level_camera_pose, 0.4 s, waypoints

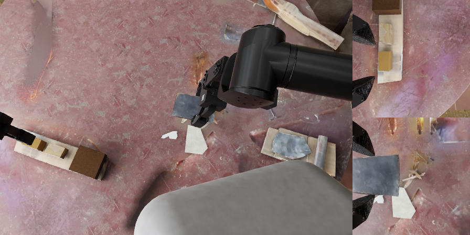R 54 766 276, -27 96 5, -20 0 -98, 73. L -416 740 185, 0 100 0, -95 0 32, 58. Camera 854, 0 95 31, 100 0 0
R514692319473596505480500402073 L396685296500600500405500532058

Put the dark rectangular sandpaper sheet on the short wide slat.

R549691307473596507476500403062 L396685296500600500405500532059
